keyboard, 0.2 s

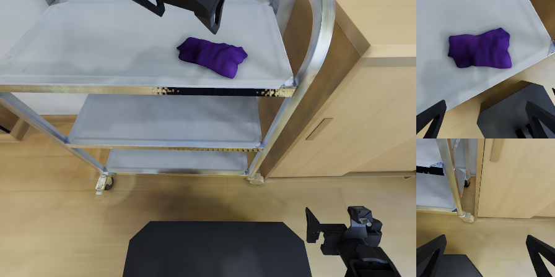R 307 501 79, 8 55 83, 99 -14 -1, 99. L -34 148 307, 22 90 37, 86 0 -50, 99. Base. Camera 289, 0 86 51, 100 0 0

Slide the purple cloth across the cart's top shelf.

R> x1 B 10 -2 0.0
